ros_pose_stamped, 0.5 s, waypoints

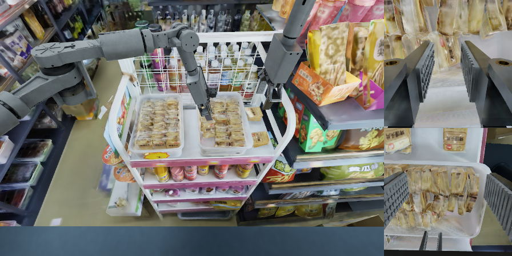R 515 -243 240, 0 2 -100, -100 -4 0, 67. L 541 -68 138, -2 -31 -95, -100 6 0, 24. Base. Head 0 52. Camera 56 -6 666, 62 0 -79, 0 -100 0
right_pose: {position: {x: 0.5146, y: -0.2431, z: 0.2398}, orientation: {x: -0.722, y: 0.692, z: 0.004, w: 0.007}}
right_gripper: {position: 0.0674}
left_pose: {position: {x: 0.5412, y: -0.0683, z: 0.1377}, orientation: {x: 0.678, y: -0.718, z: 0.107, w: 0.113}}
left_gripper: {position: 0.0242}
base: {forward: 0.0000, left: 0.0000, turn_left: 0.000}
head: {pan: 0.000, tilt: 0.902}

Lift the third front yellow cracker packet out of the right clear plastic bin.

right_pose: {position: {x: 0.5146, y: -0.2431, z: 0.2396}, orientation: {x: -0.722, y: 0.692, z: 0.004, w: 0.007}}
right_gripper: {position: 0.0691}
left_pose: {position: {x: 0.5392, y: -0.0682, z: 0.1010}, orientation: {x: 0.681, y: -0.715, z: 0.109, w: 0.112}}
left_gripper: {position: 0.0258}
head: {pan: 0.000, tilt: 0.901}
